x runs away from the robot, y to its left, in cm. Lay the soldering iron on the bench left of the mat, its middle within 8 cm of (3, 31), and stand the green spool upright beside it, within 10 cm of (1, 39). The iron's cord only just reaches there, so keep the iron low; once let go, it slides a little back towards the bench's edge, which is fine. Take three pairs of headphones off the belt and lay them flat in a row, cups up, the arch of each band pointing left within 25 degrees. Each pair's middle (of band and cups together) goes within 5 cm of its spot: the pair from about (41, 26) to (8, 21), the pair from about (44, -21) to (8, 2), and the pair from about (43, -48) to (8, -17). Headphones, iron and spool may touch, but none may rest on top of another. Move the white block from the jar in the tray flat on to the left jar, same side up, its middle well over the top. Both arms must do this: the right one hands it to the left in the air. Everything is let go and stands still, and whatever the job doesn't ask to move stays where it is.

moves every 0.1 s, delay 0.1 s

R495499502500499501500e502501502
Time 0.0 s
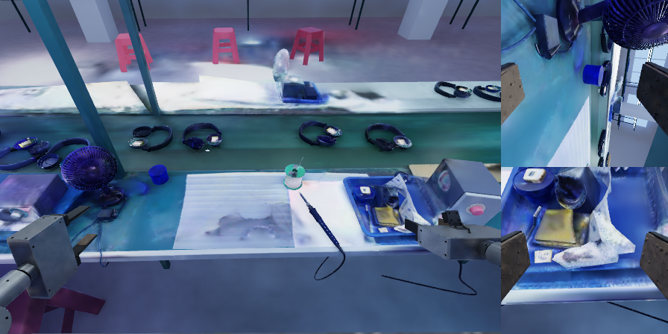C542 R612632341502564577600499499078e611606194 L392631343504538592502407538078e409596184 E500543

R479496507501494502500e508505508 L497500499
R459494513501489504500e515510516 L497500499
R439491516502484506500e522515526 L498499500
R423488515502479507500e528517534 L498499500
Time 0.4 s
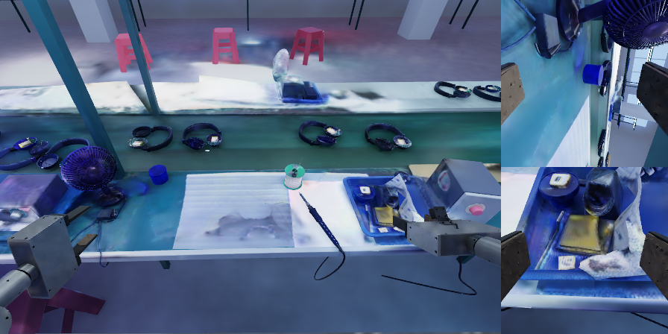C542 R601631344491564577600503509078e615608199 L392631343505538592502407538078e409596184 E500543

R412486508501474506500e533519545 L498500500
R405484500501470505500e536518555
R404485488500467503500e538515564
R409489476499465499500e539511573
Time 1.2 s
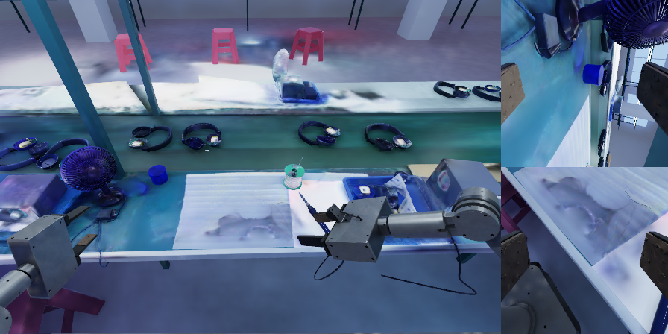C542 R533627331435567535556510583078e644615251 L392631343504538592502407538078e409596184 E500543

R501521470499471480500e525466586
R520521481499475478500e522457580
R535519494499480477500e518451572
R545513505500484476500e515446564
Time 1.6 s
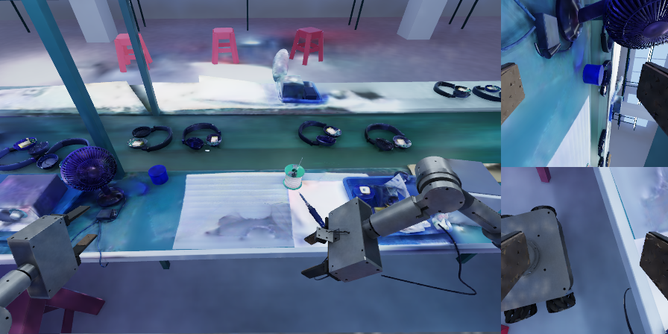C542 R535636319449586508521504598078e654601285 L392631343504538592502407538078e409596184 E500543

R551506514500488477500e512444554
R553498520500492479500e511445543
R552492522501495481500e509447534
R547488522501497483500e507452526
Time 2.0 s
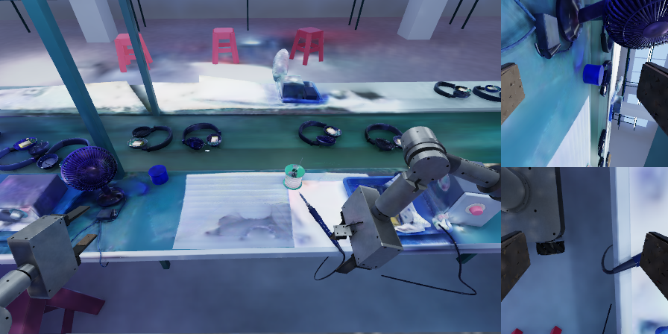C542 R556638324479598501507501600078e659579305 L392631343504538592502407538078e409596184 E500543

R540485521500499486500e505459519
R532485517500500489500e504467513
R524487512501500493500e504476507
R513492507501500496500e503486503
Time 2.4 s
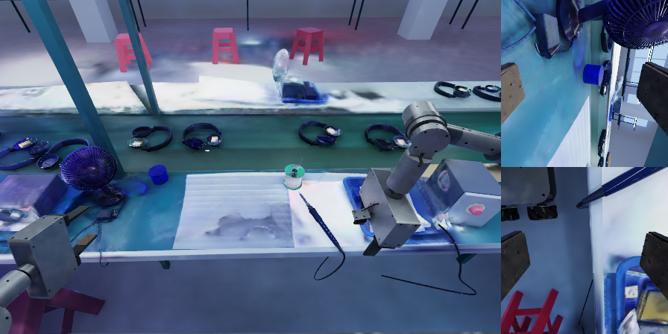C542 R570634331496600500506500600078e662564313 L392631343504538592502407538078e409596184 E500543

R505497503e500494502
R501499501
hold
hold
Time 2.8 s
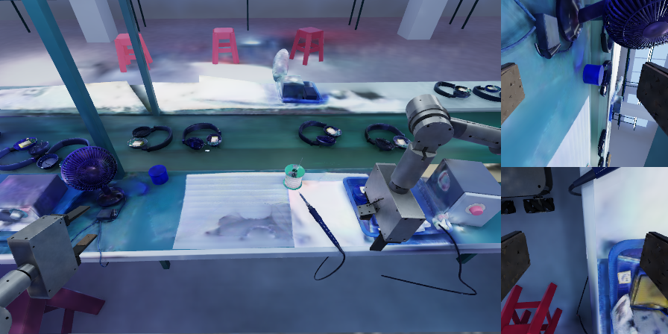C542 R574632333500600501507499600078e663561314 L392631343504538592502407538078e409596184 E500543

hold
L506500503500502501500e497502502
L526501513501507503500e492510508
L552501524503514507500e484519517
L578498533505520512500e477528527
L599493535508525516500e473534538
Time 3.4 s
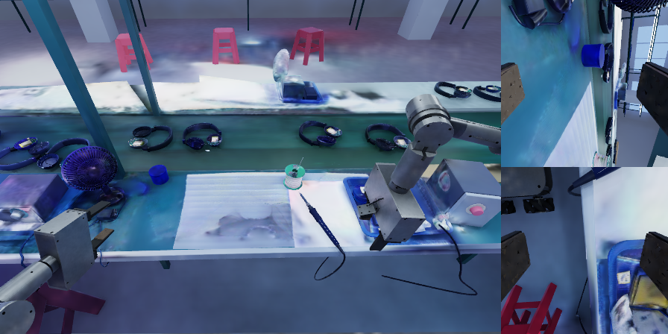C542 R574631333500600501507499600078e663561314 L407632349514537592515407535078e405601189 E500543

L614487531512529520500e471537548
L623481523516531525500e471537558
L626478513520532529500e472534567
L623476501524531531500e475529573
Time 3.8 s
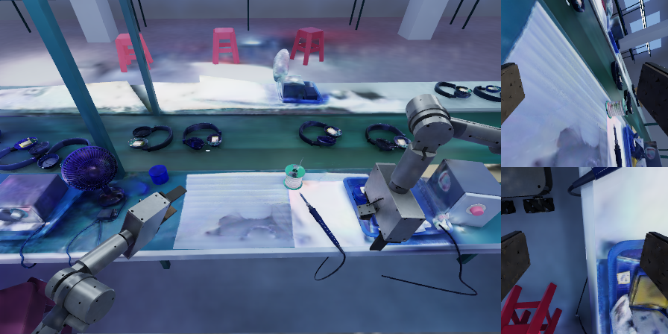C542 R574631333500600501507499600078e663561314 L455628360542530586553415503078e393615210 E500543

L614478490528528531500e479522576
L600481483531525530500e484515575
L586485478531522528500e488509571
L570490477529519525500e492503565
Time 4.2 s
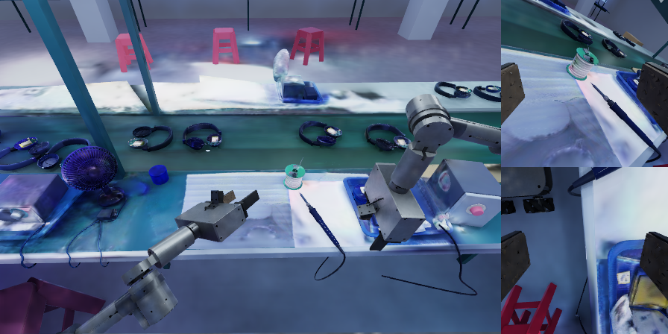C542 R574631333500600501507499600078e663561314 L495621357561522576574449456078e386624236 E500543

L552494480526515521500e495499554
L535497485520510515500e497498539
L520499491512506508500e498498523
L508499496505502503500e499499509
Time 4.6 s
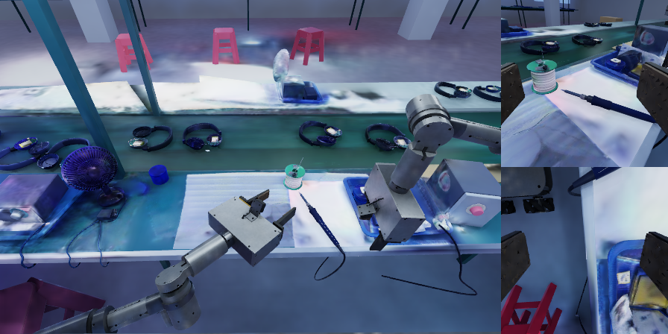C542 R574631333500600501507499600078e663561314 L519618348572515568569496428078e383624258 E500543

hold
hold
hold
hold
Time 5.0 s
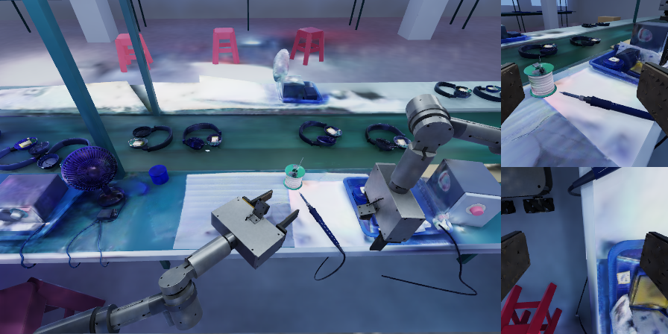C542 R574631333500600501507499600078e663561314 L520618347572515568569500427078e383624261 E500543

B505498500
B509496500
B514494500
B516492500
B517492500
B517492500
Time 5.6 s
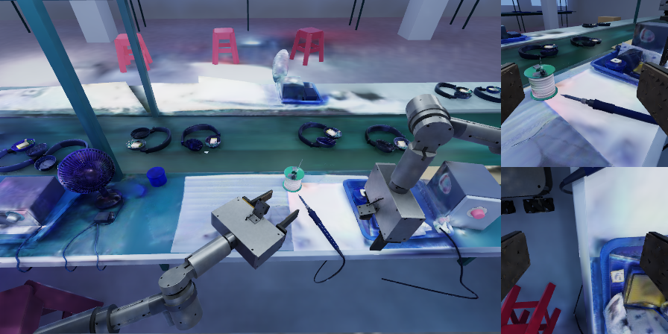C543 R575633332500600501506499600078e664562312 L522620346572515568569499427078e384626259 E500543

B517492500
B517492500
B517492500
B516492500
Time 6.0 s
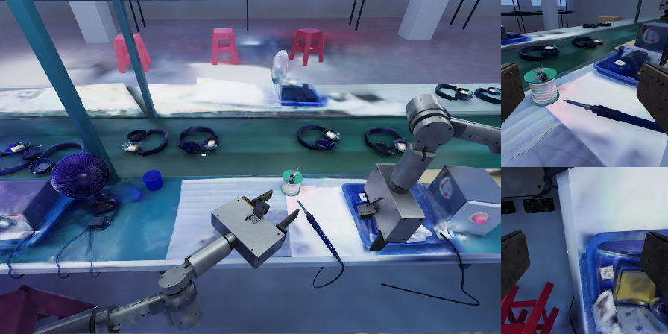C543 R574633333500600501506499600078e662562314 L520620347572515568569499428078e383626260 E500543

B516492500
B516492500
B517492500
B517492500
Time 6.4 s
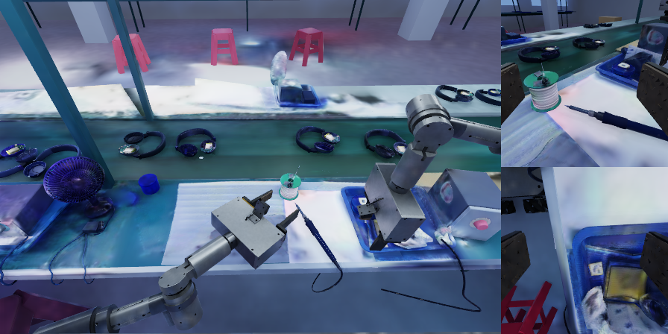C543 R574635337500600501506499600078e663564318 L520621351572515568569499428078e383627263 E500543

B517492500
B517492500
B517492500
B517492500
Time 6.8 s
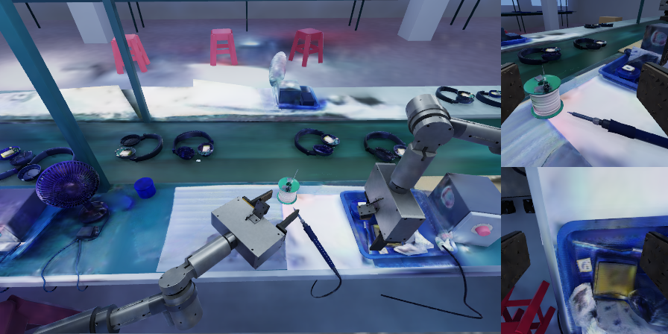C543 R574635333500600501506499600078e662564314 L520622347571515568569499428078e383627259 E500543

B517492500
B517491500
B516491500
B516492500
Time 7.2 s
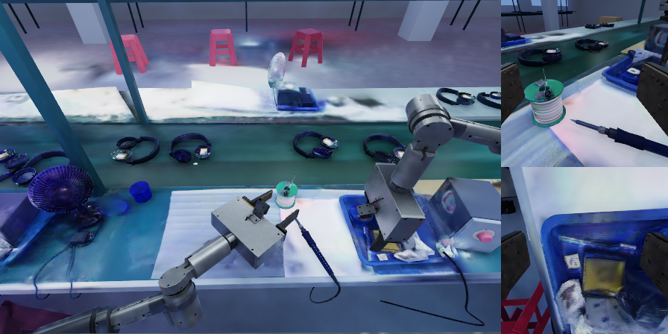C543 R574634334500600501506499600078e662563314 L520621348572515568569499428078e383627260 E500543

B516492500
B517492500
B517492500
B517492500
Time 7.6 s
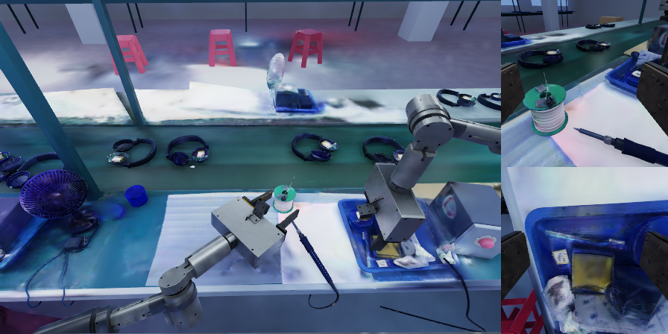C542 R574635337500600501505499600078e663564318 L520622350571515569569499428078e384628262 E500543

B517492500
B517492500
B517492500
B517492500
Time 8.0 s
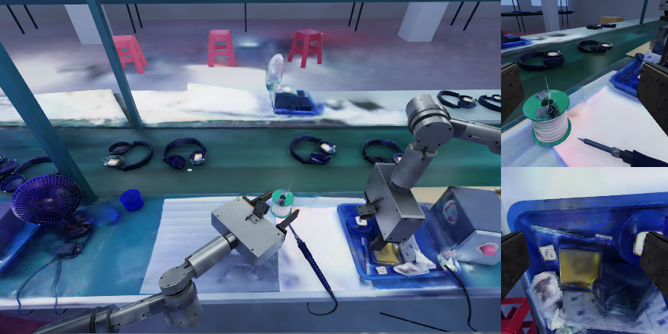C542 R576632334500600501507499600078e664561315 L522619349572515568568499427078e385625262 E500543

B517492500
B516492500
B516492500
B516492500
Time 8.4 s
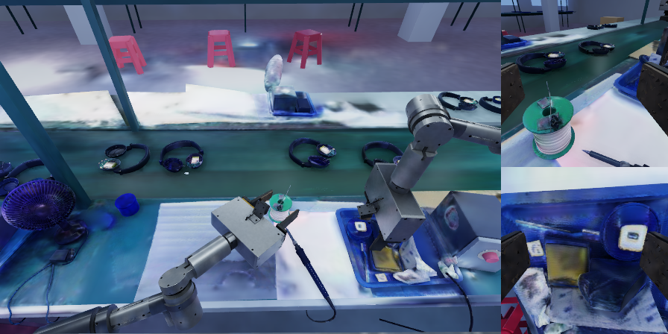C543 R575635333500600501506499600078e663564314 L521622347572515568569499427078e384628260 E500543

B517492500
B517492500
B517492500
B517492500
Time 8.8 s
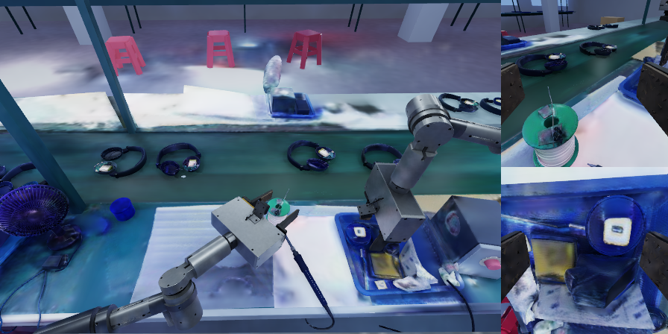C543 R574635332500600501505499600078e662564314 L520622346571515569570499429078e384628256 E500543

B517492500
B517491500
B517491500
B516491500
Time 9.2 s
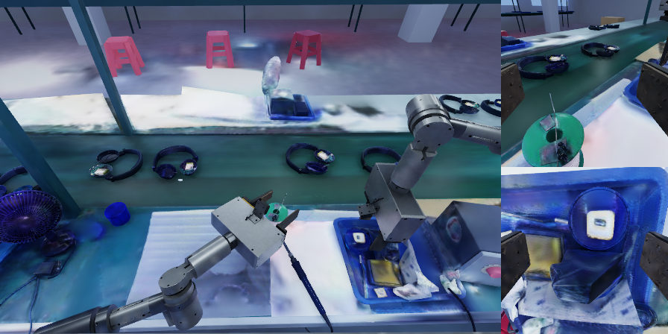C543 R575635329500600501507499600078e663564309 L521622343572515568568499427078e383628257 E500543

B516492500
B512494500
B508496500
hold
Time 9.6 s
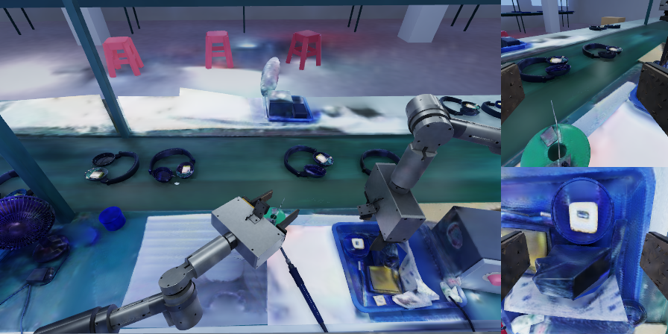C543 R578630332500600501506499600078e667559312 L524617346572515568569499428078e387623258 E500543

hold
hold
hold
R500505499500500500466
R500509499500499500466
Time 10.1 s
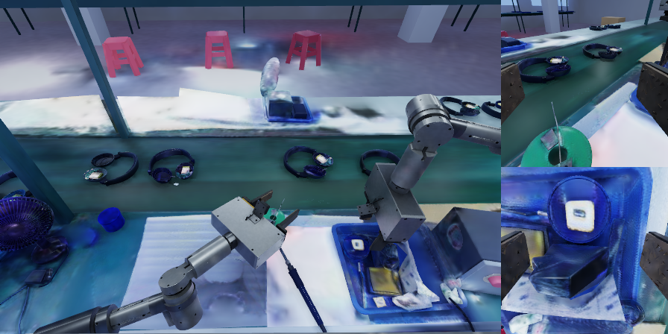C542 R574631335500600501507499600078e663560315 L521618349572515568568499427078e383624262 E500543

R500510499500499500483e498519493
R500509499e498522492
R499509497
R500507498499499500500
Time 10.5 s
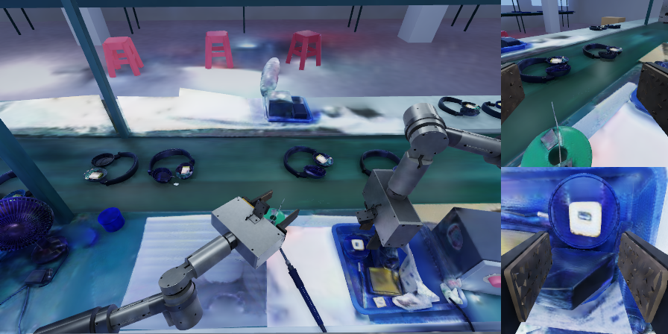C542 R574635333500600500505500600046e662566313 L521618349572515568568499427078e383624262 E500543

R500505499
R500505500e498513495
R500506499e498515494
R500506498
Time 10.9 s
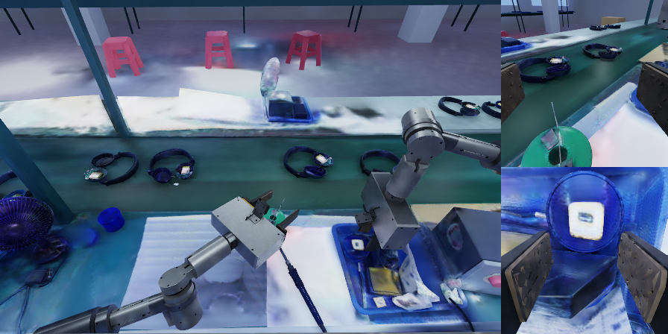C542 R574637333500600500504500600045e662569312 L521618349572515568568499427078e383624262 E500543

R500505500
R500504500
R500504500
R500504500e499508496
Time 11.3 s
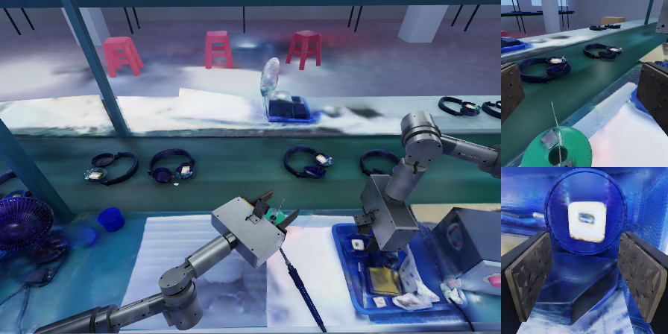C542 R574639333500600500505500600045e661571311 L521618349572515568568499427078e383624262 E500543

R500504500e499509496
R500505498
R500504499
R500504500
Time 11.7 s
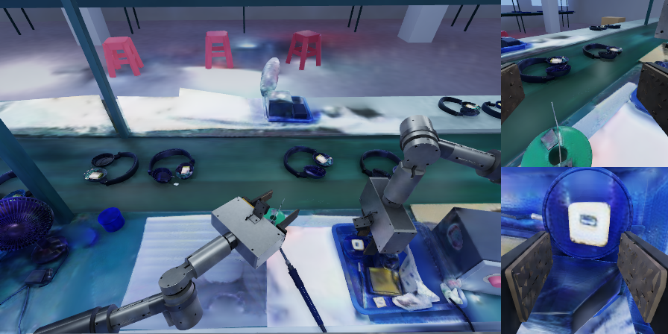C542 R574641333501600500505500600045e661573310 L521618349572515568568499427078e383624262 E500543

R500504500
R500504500500499500500
R500503500
hold
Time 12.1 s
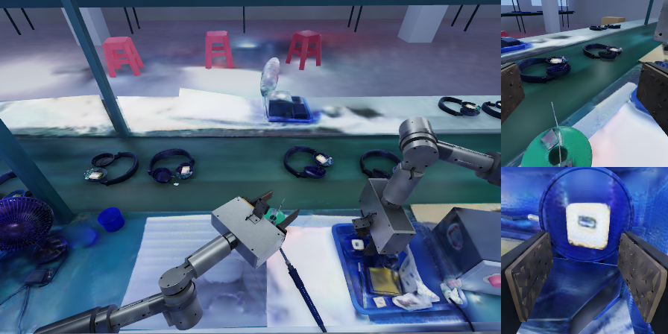C542 R574642333500600500504500600045e661574309 L521618349572515568568499427078e383624262 E500543

hold
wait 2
R500503501
R500507502
R500505501
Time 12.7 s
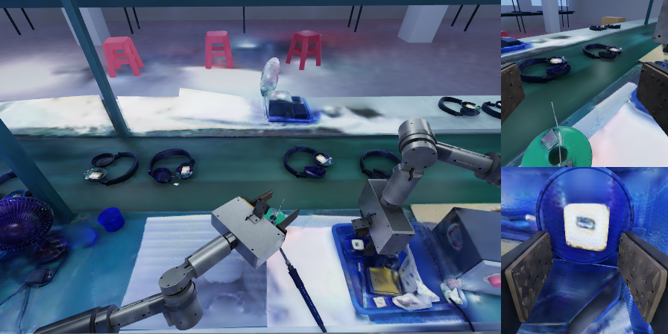C542 R574644333500600500504500600045e661574309 L521618349572515568568499427078e383624262 E500543

R500501500500500500481
R500500500500500500481
R500500500500500500492
hold
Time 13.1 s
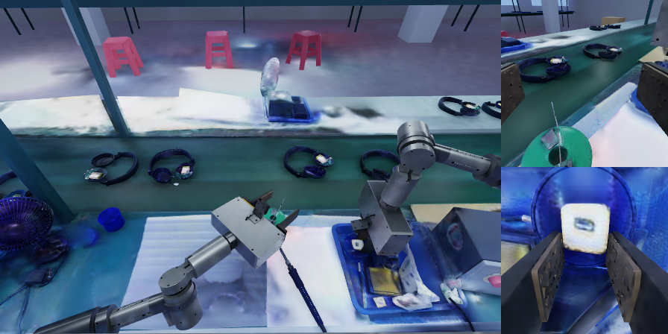C542 R574644334500600500504500600028e661574309 L521618349572515568568499427078e383624262 E500543

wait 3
R500494500
R500488500
R500489500
R500489500
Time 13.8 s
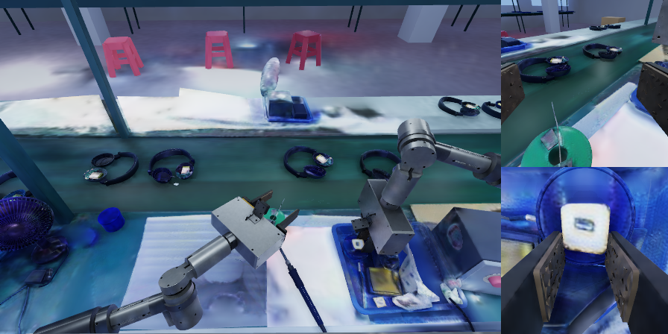C542 R574643333500600500504500600027e661574309 L521618349572515568568499427078e383624262 E500543

R500487500
R500488500
R500494500
Re499504498
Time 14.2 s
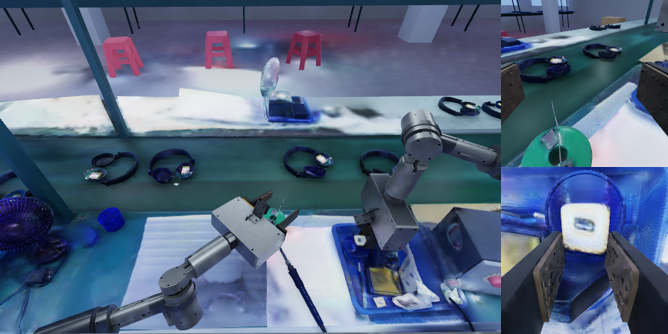C542 R574638333500600500504500600027e661573310 L521618349572515568568499427078e383624262 E500543

Re499505498
hold
hold
hold
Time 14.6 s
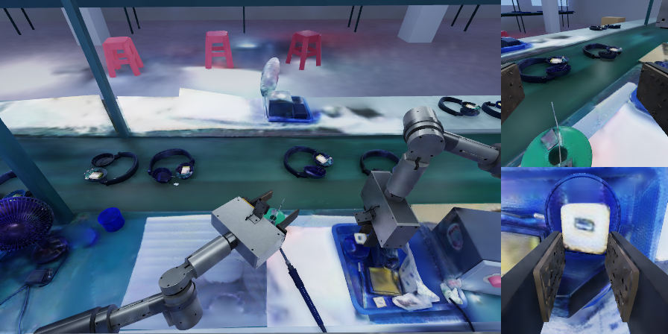C542 R574637334500600500504500600027e660573310 L521618349572515568568499427078e383624262 E500543

hold
R498499503500499500500e498502501
R491496511501496501500e492506505
R482492521503492502500e483511509
R475489528504489502500e475515513
R468485532504486503500e467518516
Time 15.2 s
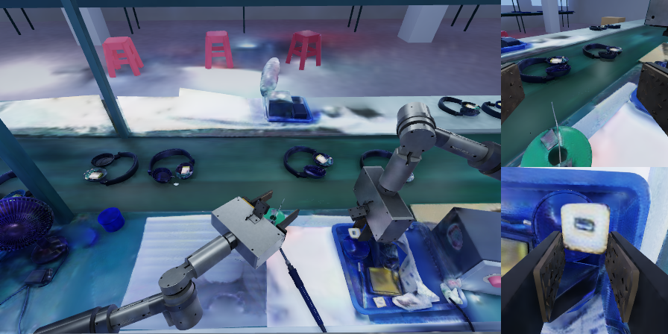C542 R570636339499600502495498600027e655577313 L521618349572515568568499427078e383624262 E500543

R463483533503484503500e460520517
R461482532502484503500e453521517
R459482528501483503500e449520516
R459484522499482502500e446518514
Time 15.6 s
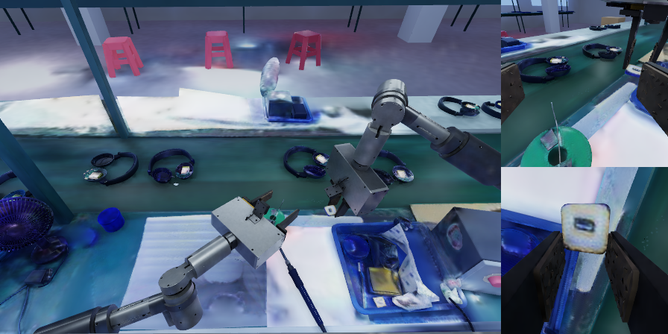C542 R555629353494600505471493596027e639585319 L521618349572515568568499427078e383624262 E500543

R460486515497482502500e445516511
R462489508496482502500e447514507
R465492503495483502500e451511504
R470494498495485502500e456508502
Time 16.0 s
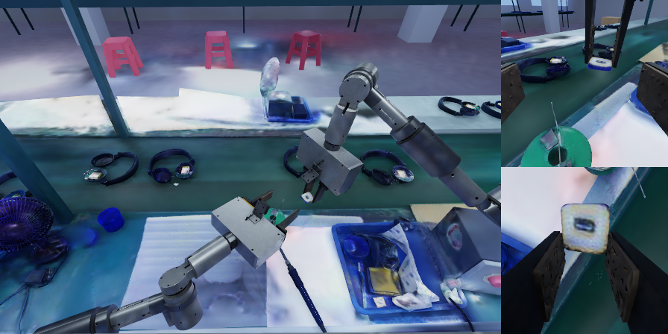C542 R541624359491600500449495586027e619591323 L521618349572515568568499427078e383624262 E500543

R475496495495488501500e464506500
R481498495496491501500e472504499
R489499496497494501500e484503499
R496500498e494501500
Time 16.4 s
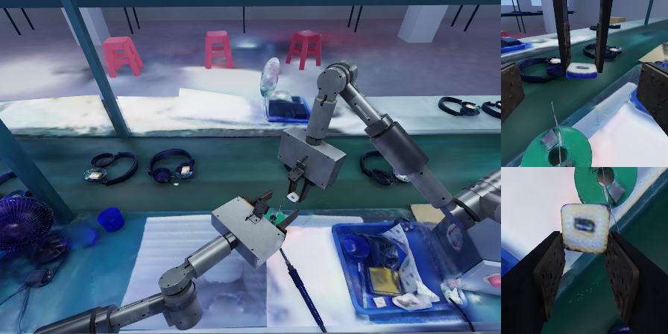C542 R531622358490599492434499575027e604594324 L521618349572515568568499427078e383624262 E500543

hold
hold
hold
hold
L504501504500501500464
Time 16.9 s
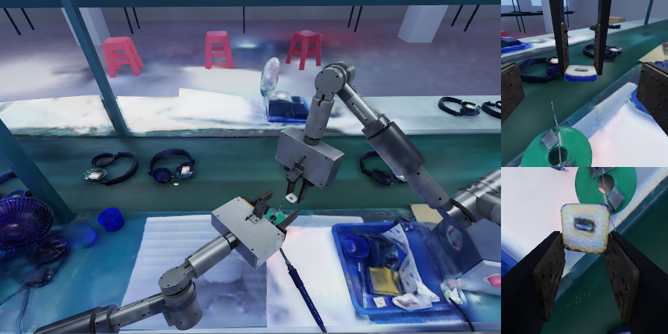C542 R530622357490599490432500573027e603594324 L521618349572515568568499427078e383624263 E500543

L507501507500501500464
L507501507500500500482
L504500504
L504499503
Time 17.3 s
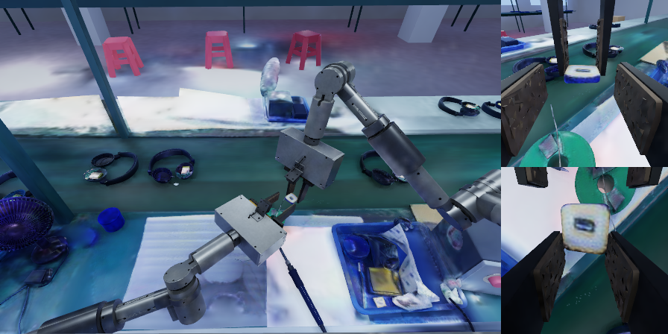C542 R530622357490599490432500573027e603594324 L522619351572515567568500427045e384624265 E500543

L504500504
L504500504
L504500504
L504500503
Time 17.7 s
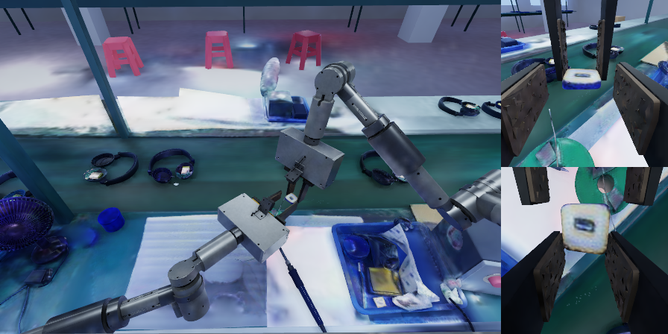C542 R530622357490599490432500573027e603594324 L524619353572515567568500427044e386624266 E500543

L504500503
L503500502
hold
hold
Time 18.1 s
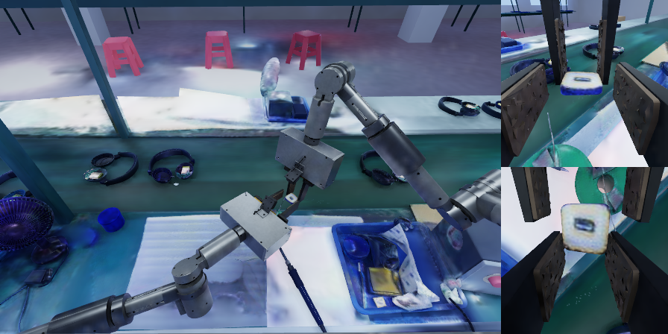C542 R530622357490599490432500573027e603594324 L525619354572515567568500427044e387624268 E500543

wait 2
L501499502e500499506
L503499503499500501500e501499508
L504498503
L503499501500500500482
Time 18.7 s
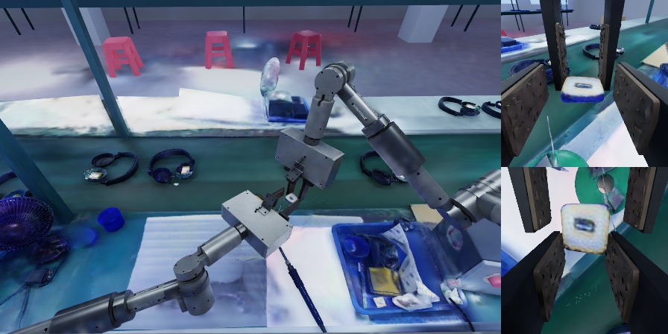C542 R530622357490599490432500573027e603594324 L526619355572516567568499427044e388624269 E500543

L501500500500500500482
L500500500500500500492
hold
hold
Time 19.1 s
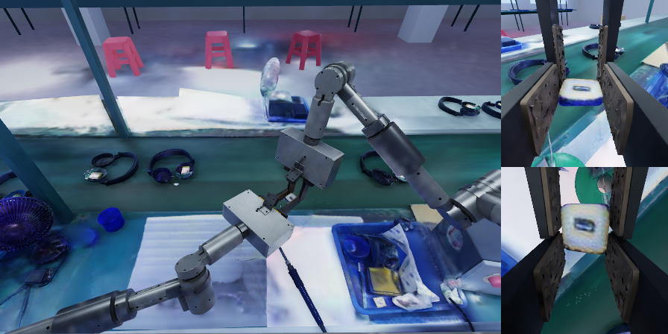C542 R530622357490599490432500573027e603594324 L527619355572516567568500427028e388624270 E500543

hold
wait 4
R500500500500500500513
R500500500500500500513
R500500500500500500505
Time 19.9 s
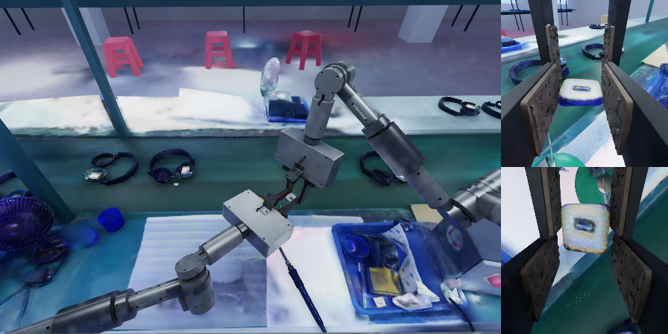C542 R530622357490599490432500573038e603594324 L527619355572516567568500427028e388624270 E500543

hold
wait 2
R502494502
R504489504
R505487505
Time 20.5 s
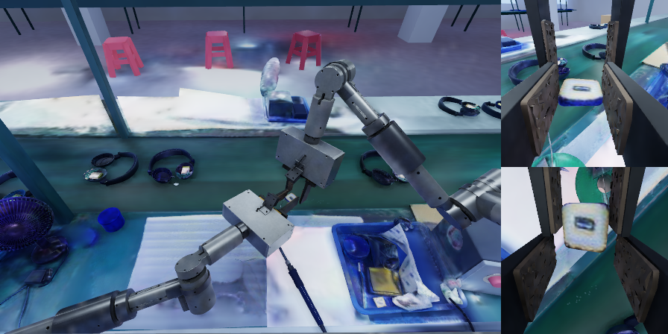C542 R530621358490599490432500574040e602593324 L527619355572516567568500427028e388624270 E500543

R504490504
R504490504e493500500
R505488504e492500500
R504487504
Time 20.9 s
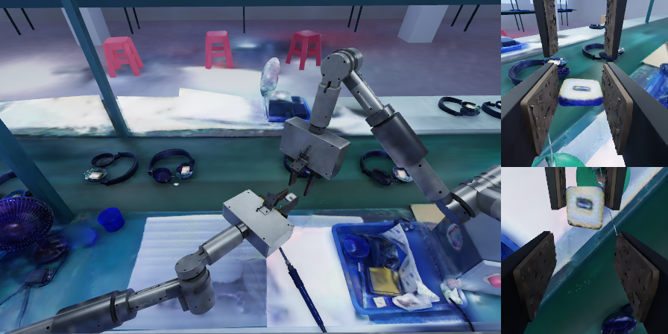C542 R533616360490599491433500574040e602591325 L527619355572516567568500427028e388624270 E500543

R504490504
R502495502
hold
hold
